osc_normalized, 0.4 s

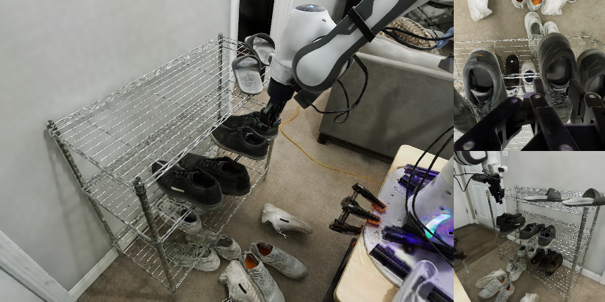R 501 65 142, 13 6 -99, -4 100 6, 33. Camera 205 672 659, 43 -58 -69, -79 -62 2

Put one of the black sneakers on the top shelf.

[0.193, 0.140, -0.554, -0.160, -0.224, 0.035, 0.24]
